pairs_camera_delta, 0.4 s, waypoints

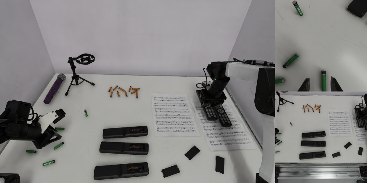R 355 69 869, -3 67 74, -100 1 -5, 48. L -333 177 700, 36 30 88, 71 53 -47, 33. Camera 670, 2 -76 -65

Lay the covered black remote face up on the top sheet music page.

R: position x=+5 y=+14 z=-1 rotation rx=-2.9 ry=+0.8 rz=-0.2 grip=-12 | L: position x=-14 y=+31 z=+5 rotation rx=-1.3 ry=-1.1 rz=+2.2 grip=-1
